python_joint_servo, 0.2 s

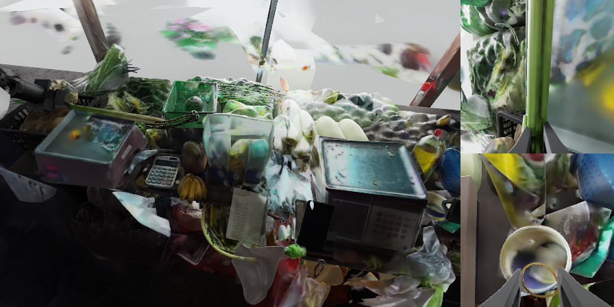R joints 3 -39 -8 96 -47 -44 -10, 616 -532 82, 78 -12 -62, -16 -99 -1, 32. L joints 44 60 -20 -48 -21 -34 64, 691 730 231, 59 -21 -78, -80 3 -60, 10. Torso joints -88. Base. Head 10 47. Camera 145 70 685, 68 11 -73, 17 -98 1
right.servo_j([0.055, -0.686, -0.133, 1.672, -0.812, -0.766, -0.175])
right.gripper.move(0.032)
left.servo_j([0.762, 1.050, -0.347, -0.836, -0.360, -0.598, 1.112])
left.gripper.move(0.010)
torso.move(-0.088)
base.move(0.000, 0.000, 0.000)
head.move(0.174, 0.817)

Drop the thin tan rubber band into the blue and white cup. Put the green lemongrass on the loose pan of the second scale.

right.servo_j([0.026, -0.700, -0.113, 1.627, -0.803, -0.746, -0.174])
right.gripper.move(0.025)
left.servo_j([0.867, 1.010, -0.382, -0.673, -0.428, -0.695, 1.088])
left.gripper.move(0.003)
base.move(0.000, 0.000, -0.001)
